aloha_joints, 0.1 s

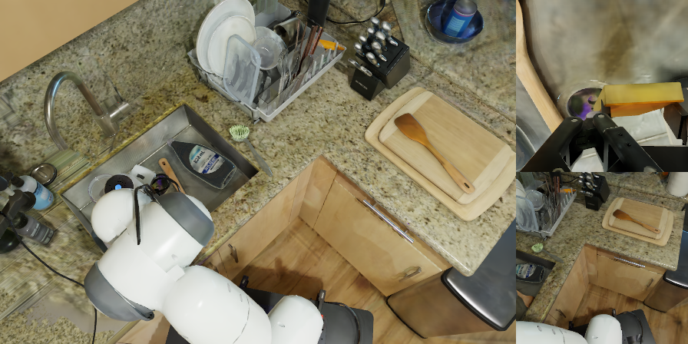R joints 67 35 -12 -125 9 177 18, 380 488 -60, 24 19 -95, -51 86 4, 56. Camera 1 32 1081, 44 8 -90, 18 -98 0
[1.166, 0.611, -0.210, -2.189, 0.154, 3.085, 0.309, 0.64]

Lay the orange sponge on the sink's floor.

[1.141, 0.678, -0.184, -2.143, 0.169, 3.116, 0.316, 0.78]
